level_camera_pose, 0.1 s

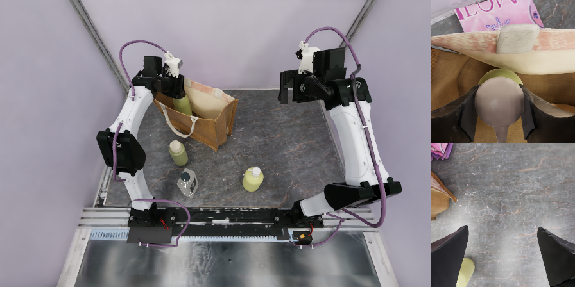R 267 509 487, -13 64 76, 99 0 16, 86. L -180 633 633, 39 63 67, 89 -5 -46, 48. Camera 864, -2 87 49, 100 2 0
R567627372487564576599500516086 L455658408539563567589495454048

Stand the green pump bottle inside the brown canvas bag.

L456667408537563568588499453003
